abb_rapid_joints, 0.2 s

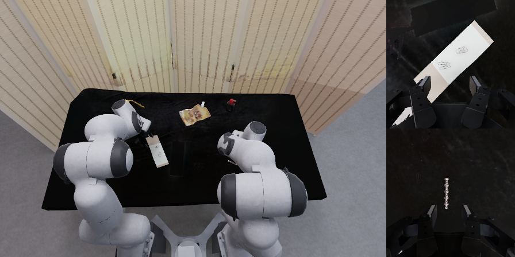R joints -53 -10 50 -159 22 152 -130, 385 -290 117, 2 5 -100, 88 -47 0, 40. L joints -1 14 2 -133 -24 139 86, 490 219 96, -10 -26 -96, -93 36 0, 60. Camera -89 -43 1268, 49 0 -87, 0 -100 -1
T_ROB_R: MoveAbsJ [-53.5,-9.6,50.1,-158.6,21.8,151.8,-130.3], vmax, fine, tool0;
T_ROB_R: g_MoveTo 40.3;
T_ROB_L: MoveAbsJ [-1.1,14.5,2.0,-133.4,-24.0,139.3,86.1], vmax, fine, tool0;
T_ROB_L: g_MoveTo 60.0;

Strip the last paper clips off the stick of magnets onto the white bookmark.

Stop;
